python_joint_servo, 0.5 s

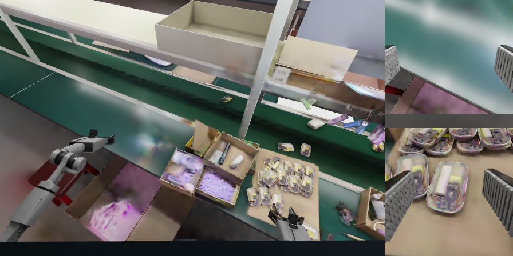R joints -108 82 24 -83 111 -73 -53, 291 -381 71, 79 -20 -58, -24 -97 0, 59. L joints 75 104 -93 -79 10 44 -18, 606 433 161, 74 0 -67, -3 -100 -3, 81. Torso joints 283. Base. Camera 60 0 889, 64 0 -77, 0 -100 0
right.servo_j([-1.881, 1.435, 0.416, -1.446, 1.930, -1.279, -0.924])
right.gripper.move(0.059)
left.servo_j([1.301, 1.809, -1.628, -1.382, 0.180, 0.761, -0.307])
left.gripper.move(0.081)
torso.move(0.283)
base.move(0.000, 0.000, 0.000)

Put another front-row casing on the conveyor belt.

right.servo_j([-1.874, 1.446, 0.419, -1.406, 1.924, -1.266, -0.899])
right.gripper.move(0.061)
